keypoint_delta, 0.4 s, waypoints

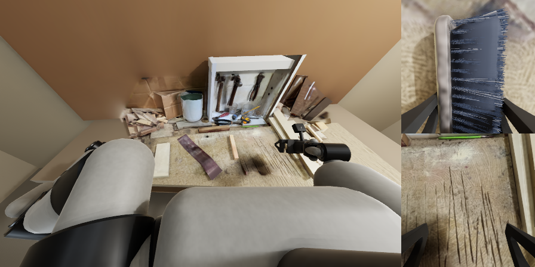R 458 491 386, -1 71 70, 100 1 1, 89. L -452 619 379, 19 96 20, 74 0 -67, 58. Base. Camera 646, -1 72 70, 100 1 0

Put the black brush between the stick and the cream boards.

R500499501495501499504502498 L505493493491501505505501493 B500500500
